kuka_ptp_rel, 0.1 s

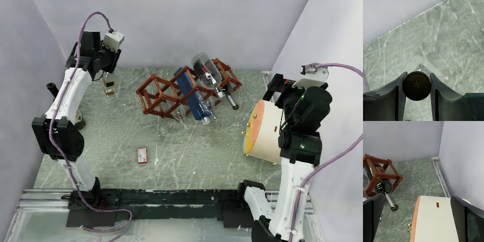R joints -13 49 77 -35 0 0, 262 -365 422, 97 -22 -11, -22 -98 -1, 87. L joints -7 103 104 -35 4 23, 503 256 277, 82 -17 -55, -37 -89 -28, 28. Camera -191 -10 947, 52 -4 -85, 0 -100 4

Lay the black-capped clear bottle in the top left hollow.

L: PTP_REL {A1 -2.57, A2 -1.50, A3 -1.58, A4 1.64, A5 -2.42, A6 2.68}
L: GRIP(0.0)
